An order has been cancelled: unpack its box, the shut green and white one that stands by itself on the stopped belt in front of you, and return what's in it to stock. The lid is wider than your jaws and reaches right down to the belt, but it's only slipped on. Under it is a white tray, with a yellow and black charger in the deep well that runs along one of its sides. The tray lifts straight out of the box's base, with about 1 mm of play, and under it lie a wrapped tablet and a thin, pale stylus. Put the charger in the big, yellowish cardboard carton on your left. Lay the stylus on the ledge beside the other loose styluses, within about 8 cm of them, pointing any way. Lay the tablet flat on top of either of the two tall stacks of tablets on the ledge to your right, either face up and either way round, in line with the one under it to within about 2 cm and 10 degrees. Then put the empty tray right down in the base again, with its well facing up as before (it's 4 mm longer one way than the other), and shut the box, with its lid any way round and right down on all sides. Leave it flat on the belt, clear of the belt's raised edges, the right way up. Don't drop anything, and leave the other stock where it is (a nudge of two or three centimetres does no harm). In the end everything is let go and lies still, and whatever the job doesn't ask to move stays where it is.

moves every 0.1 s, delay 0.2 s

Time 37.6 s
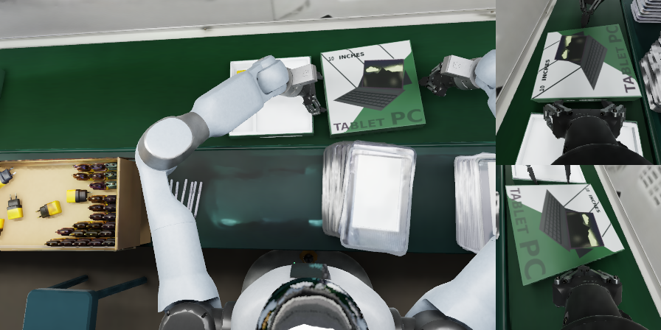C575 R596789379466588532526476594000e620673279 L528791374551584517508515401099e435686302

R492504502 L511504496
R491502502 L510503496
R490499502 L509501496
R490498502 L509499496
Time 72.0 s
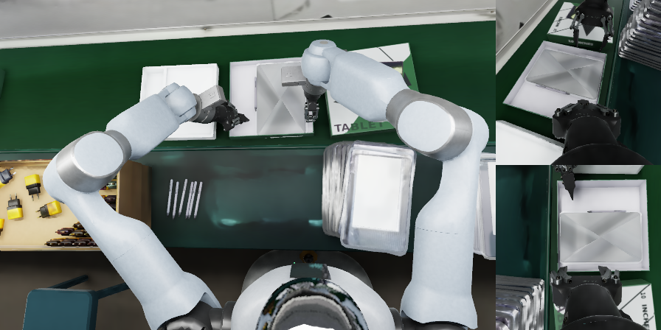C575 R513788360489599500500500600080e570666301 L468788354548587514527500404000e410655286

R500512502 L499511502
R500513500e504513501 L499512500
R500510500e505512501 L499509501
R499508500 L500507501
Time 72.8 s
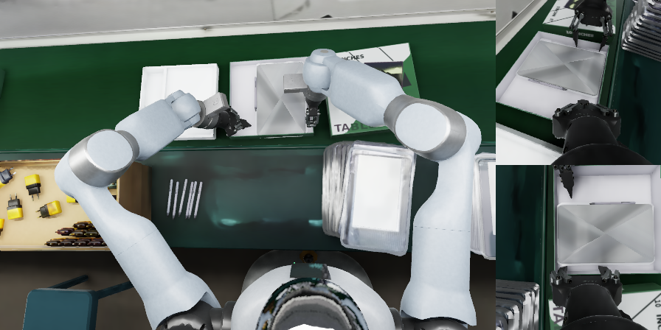C575 R514797360489599499500501600080e570673302 L468796353548587513527500404000e411661288

R499505500 L499505501
R499505500 L499504501
R499504500e503506500 L499504500
R499504500e503506500 L499504500
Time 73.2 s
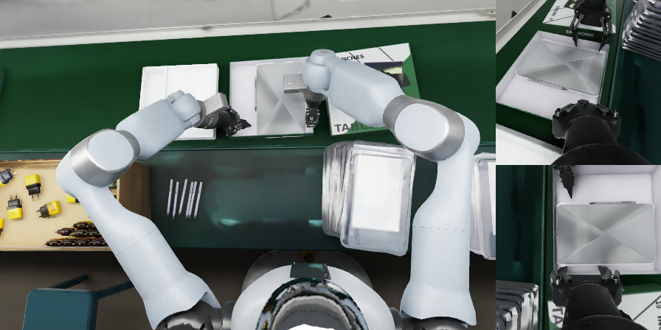C575 R513797360489599499500501600080e570674302 L468797353548587513526500404000e412662289

R499504500 L499504501
R499504500 L499504501
R499504500 L499504500
R499504500 L499504500
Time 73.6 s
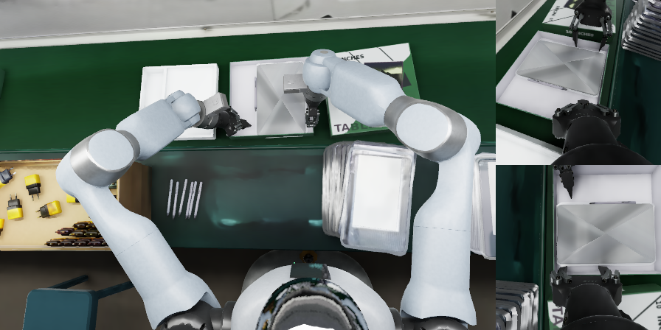C575 R513797360489599499500501600080e572675302 L468797353548587513526500404000e412662289

R499504500 L499504501
R499504500 L499504501
R499504500 L499504500
R499504500 L499504500
R499504500 L499504501
R499504500 L499504501
R499503500 L499503500
R499501500 L499502500
R499500500 L500501501
R499498500 L500501501
R497498500501499508500 L500500501
R494499500501500515500 L501499500
R496501500501501518500 L503500500
R491501497500499519500 L505500500
R492502497500500514500e524519493 L506500500
R490503498500500508500e513517496 L506501499
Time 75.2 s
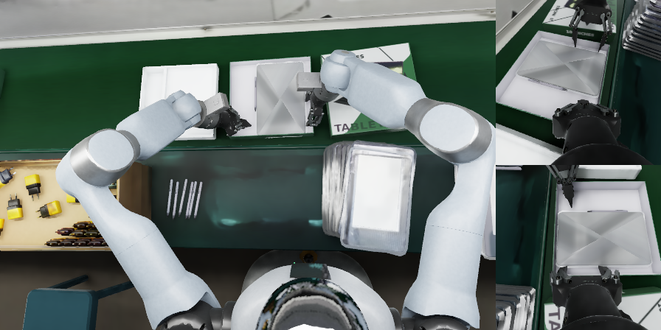C575 R512797361469595500499499600080e581678300 L469797353548587513527500404000e412661289

R488502498500499504500 L507501499
R487500497 L508500498
R485499497 L509499498
R482499497 L510498498
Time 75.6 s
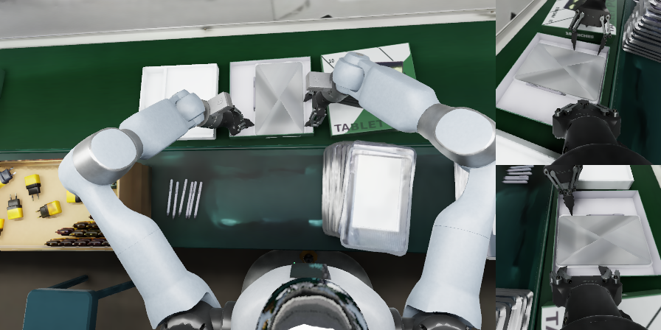C575 R510797361460592500500500600080e587682299 L471797354548587514527500404000e413661290

R483492497497499502500 L510491498496501499500
R483486497494499503500 L510484499493501498500
R484481499493499503500 L511478501491501498500
R486478502494499503500 L512475504492501498500
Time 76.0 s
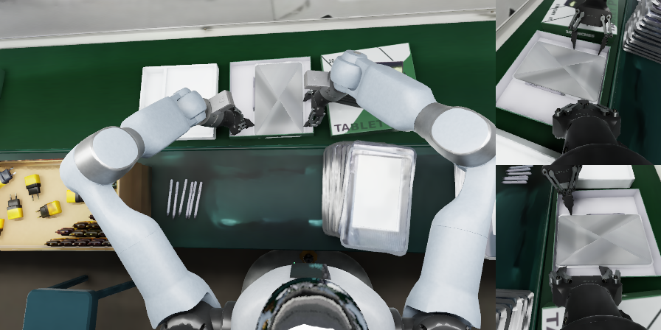C575 R510797361462592499500501600082e586683299 L471796353546588512528499404000e414661290

R486478502494499503500e489503503 L513475505492501498500
R486478502494499503500e488505503 L513475505492500497500
R486484495496500503500 L512481498496500497500e500497499
R486490487498499502500 L512488490499501497500
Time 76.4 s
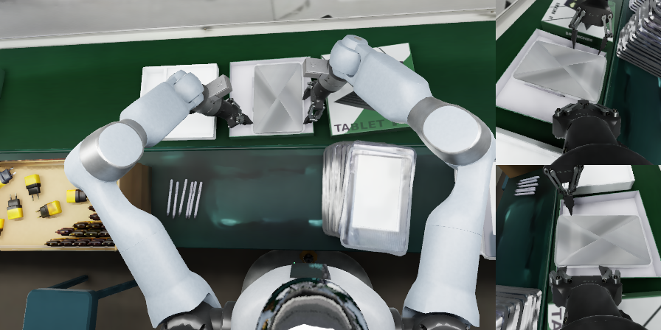C575 R509791361461591488500513599082e582683300 L470789353546589498528484405000e417659291

R486494479499498503500 L513492481499501497500
R486495477499498503500 L513494478499501497500
R485501482503499503500 L512502483503501497500
R484506489507498502500 L511510489507502497500
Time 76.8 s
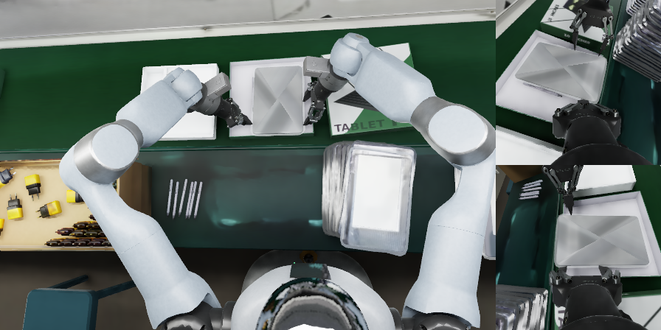C575 R510789357461591486501515599081e584682300 L471786350546589497528482406000e415657290

R491503491504498502500 L506507491504502497500
R497498491499498503500e507503498 L500501492
R503498494497498503500 L494499495
R508499497497499502500 L488501498e489504495
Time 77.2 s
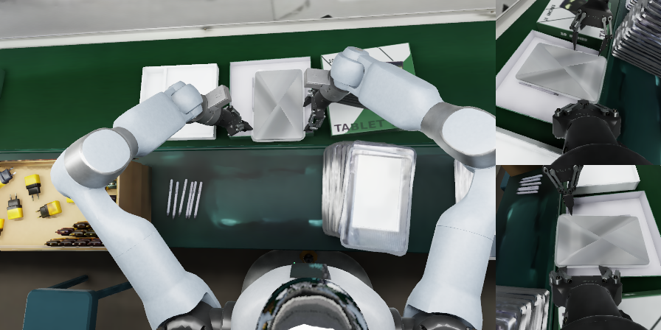C575 R510791354461592491501510600081e589681298 L471789347547588502527488404000e412657287

R508501515 L489502514e497510502
R505501531 L496502530
R501501525 L500501525
R503501524 L499501523
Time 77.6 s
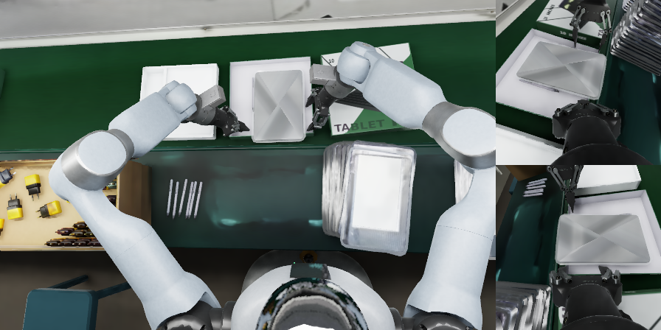C575 R511791356459590487499514599081e588683299 L468790349549587501526487404000e411659287

R503501524 L499502522
R501501525 L500501525
R503501517 L498500517
R503501508 L498500513
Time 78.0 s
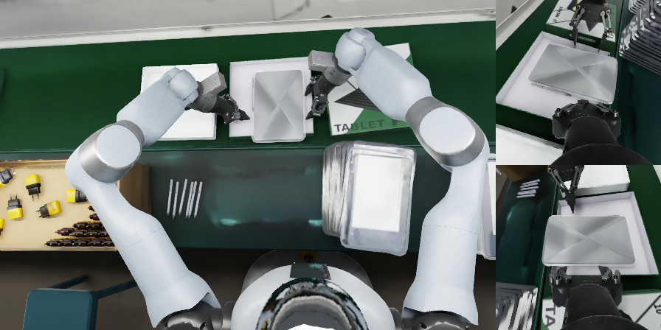C575 R511791365459590487499514599081e580687301 L468790358549587501526487404000e415664291

R501500502 L500500512
L501500513
L500500511
L499500509
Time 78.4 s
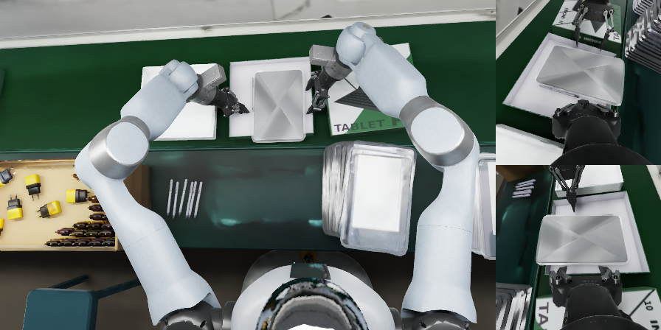C575 R512791368459590488500513599081e577688301 L468791362548588501526487404000e417666293

L500500508
L500500509
L500500509
L500500506
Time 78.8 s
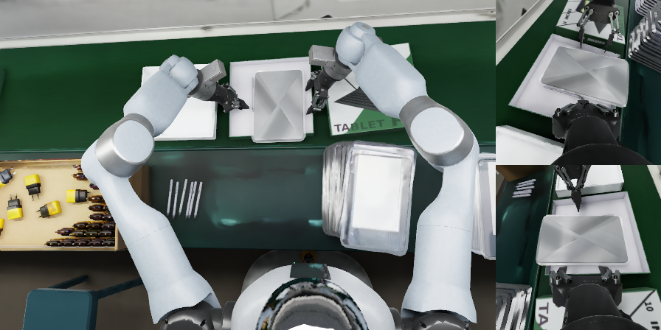C575 R512791368459590488499513599081e577688301 L468791366548588501526487404000e419669295

L500500502
hold
hold
hold
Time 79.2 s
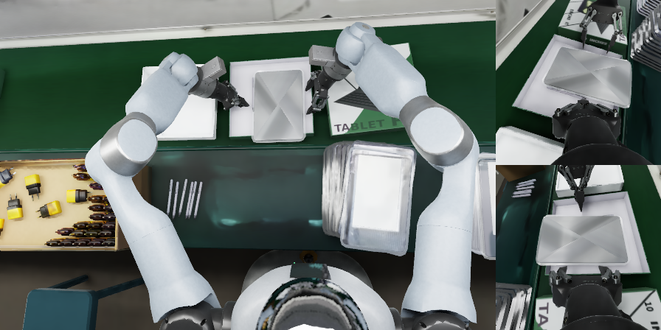C575 R512791368459590488499513599081e577688301 L467791368548588502526487404000e420670296

R499504500 L501504500500501500500
R498509499 L502508499500502500500
R499512499 L502510498500503500500
R500512499 L501510499501504499500
R495507501 L505506500
R491503501 L508503500
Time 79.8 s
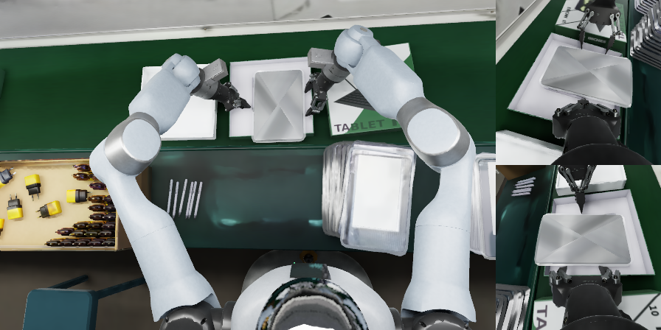C575 R511794368459590488499513599081e576690301 L469794368549587500523488403000e421672297

R488501501 L512499501
R487501501 L513500499
R489500500 L509500499
R490499499 L508500499
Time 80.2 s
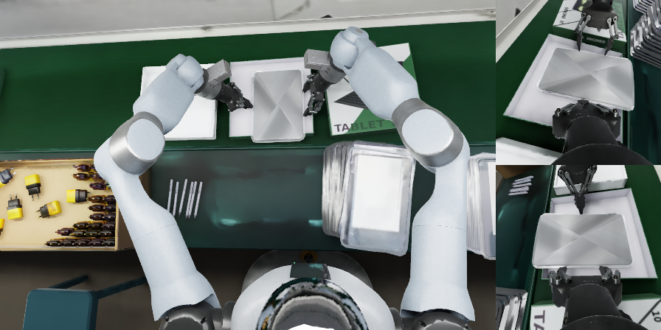C575 R509795368460591488499513599081e574691302 L471795368549587500521488403000e423673297

R490489499 L508490499
R490480499 L508481498
R490473499 L509474498
R490471499 L508472498
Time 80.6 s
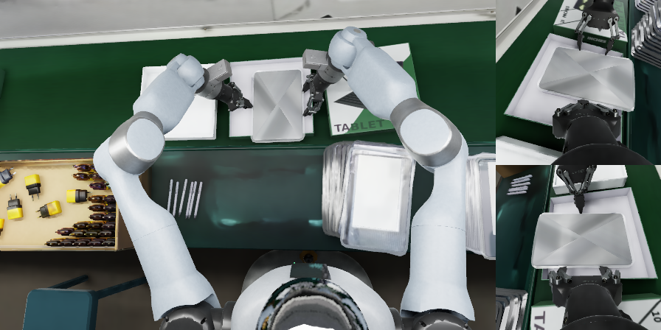C575 R509794368461591488500513599081e573690302 L471794368548588501522488403000e423672297

R490472498 L508473497
R490472499 L508473497
R490481498e506495499 L508483497
R489491498e504501499 L508492497
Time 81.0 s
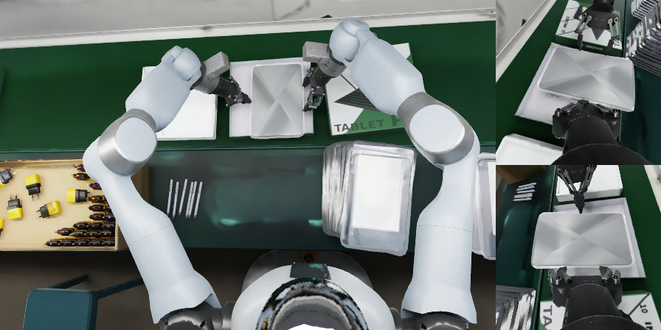C575 R509785368461591488500513599081e576685302 L471784368548588501523489403000e421666295

R489497497 L508498496
R490497497 L508498496
R490496498 L508497497
R490495498 L508497497
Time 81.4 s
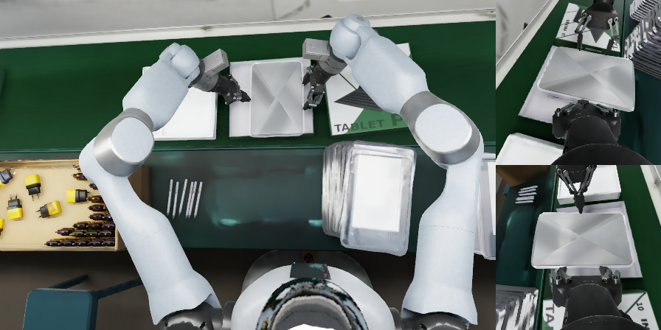C575 R509783368461591488500513599081e578683301 L471782368548588501522489403000e421663294

R490495498 L508497497
R490496498 L508497497
R490496498 L509497497
R490496498 L509497497
R490496498 L508497497
R490495498 L508497497
R490495498 L508497497
R499481495501500502500 L517483495
R507467492 L526469492501502499500
R512458493502501502500 L532459493502503498500
R513460491502501501500 L532459492502503498500
R512461490502500502500 L531461490501502498500
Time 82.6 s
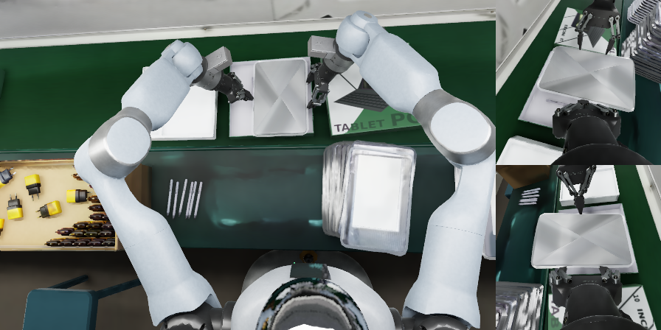C575 R512777367460591489501512599081e583680300 L474777367547588501522489403000e421660293

R512461490502500502500 L531461490501503498500
R513462487502500502500 L533462488501503498500
R514463484502500501500 L533463484502503498500
R515468478502501501500 L534467479502503498500e496480487
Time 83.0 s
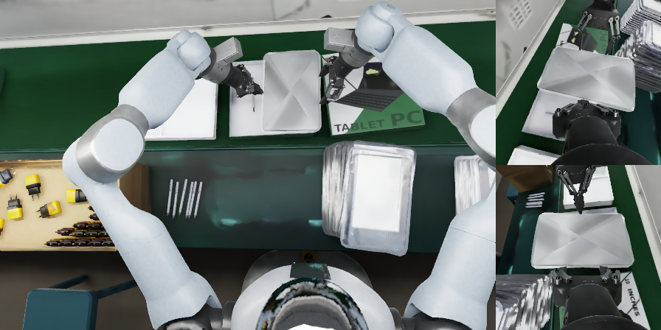C575 R522762364460591493503509600081e596668294 L483761365547588502520492402000e422649289

R514472474 L535471474501503498500e494483487
R513479469502500502500 L533478469501503498500
R511483468e528481471 L531482467502504498500
R505489475e516483480 L525488473500503498500
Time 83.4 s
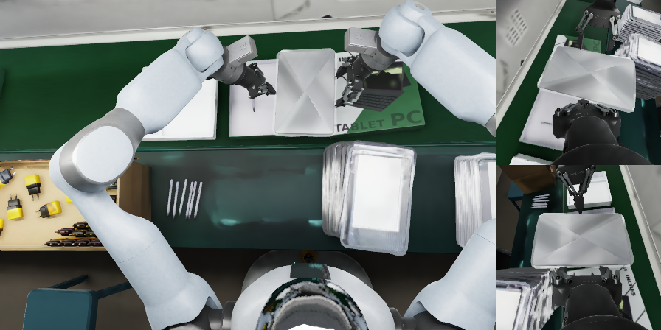C575 R532751357460592497506506600081e608661286 L493750359547588504519495402000e421641285

R504493474501499501500 L524491473500503498500
R506494470502500502500 L526492469501503498500
R503495472 L524493471500503497500
R502497472501499501500e514490479 L523495470500502497500
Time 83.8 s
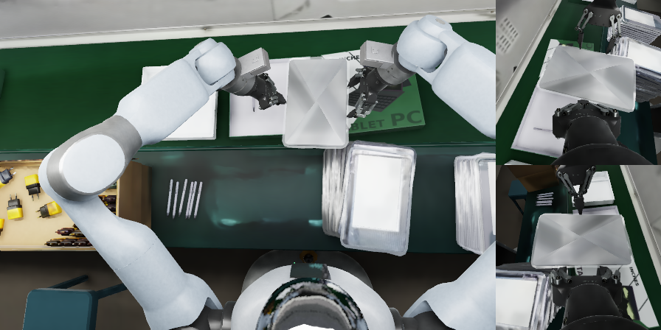C575 R538748349460592499507504600081e617656278 L499748351547588505517496402000e420637281

R505497469e516489474 L525495467501502498500
R503496472501499502500 L523493470501503498500
R503497472 L523494470500503497500
R505496468502499502500 L525494467500503497500
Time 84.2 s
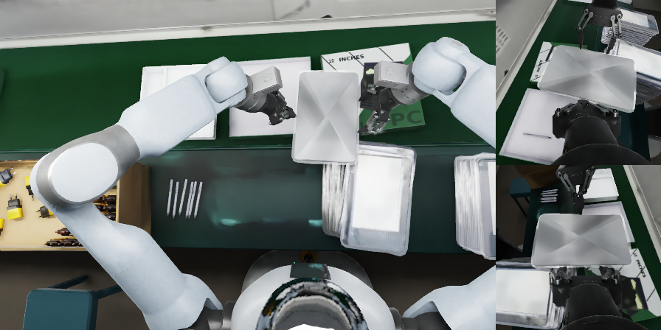C575 R544748337460592501509503600081e626654267 L506748340547588506516498401000e419634278

R503497473e511493476 L522494471501503498500
R502497472501499501500e509492476 L522494471501503498500
R505496469502500501500 L525494467501503497500
R503497473 L523494471500503497500
